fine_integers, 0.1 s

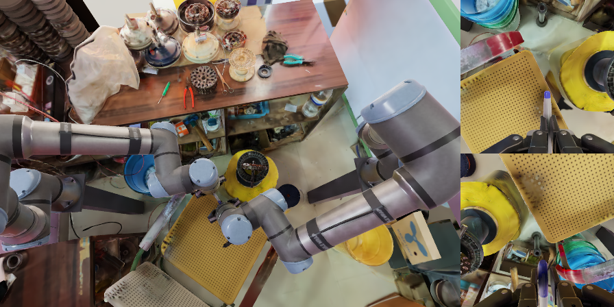R -96 5 57, 29 16 -94, -49 87 0, 18. L -30 41 62, 0 1 -100, 48 -88 -1, 7. Camera -178 -29 962, 31 -1 -95, -6 -100 0
-9627,520,5696,-7035,27178,1223,1785,-2984,4102,6249,-30362,-7828,-10,723

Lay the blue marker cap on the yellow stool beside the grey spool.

-9569,474,5504,-7036,27131,1168,23,-2951,4099,6245,-30354,-7848,-9,31
